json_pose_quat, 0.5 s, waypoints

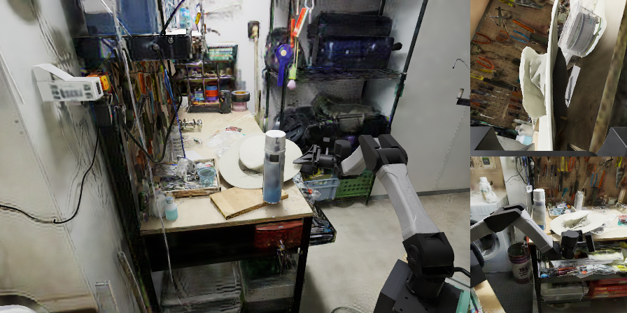R 523 -246 54, 91 42 -1, 14 -33 -93, 40. Camera 13 612 591, 64 -63 -45, -71 -70 -2
{"arm": {"position": [0.523, -0.246, 0.054], "rotation": [0.515, -0.660, 0.267, -0.478], "gripper": 0.040}}

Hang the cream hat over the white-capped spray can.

{"arm": {"position": [0.537, -0.240, 0.050], "rotation": [0.511, -0.660, 0.272, -0.480], "gripper": 0.041}}
